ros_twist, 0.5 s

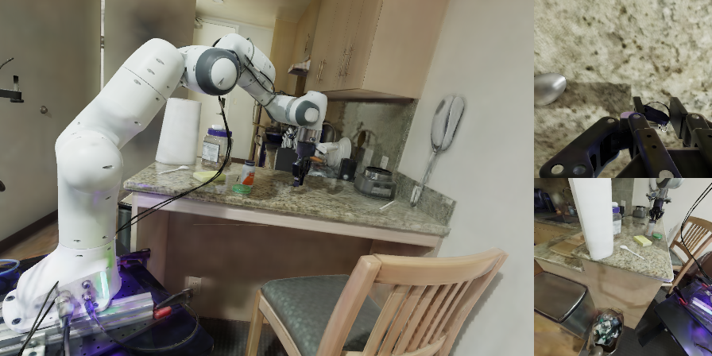R 710 -78 52, 0 0 -100, -98 -18 0, 29. Camera -195 -659 345, 74 61 -27, 66 -73 16

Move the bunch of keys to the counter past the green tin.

twist: {linear: {x: -0.004, y: -0.021, z: -0.022}, angular: {x: 0.00, y: 0.00, z: 0.00}}
gripper: {position: 0.000}
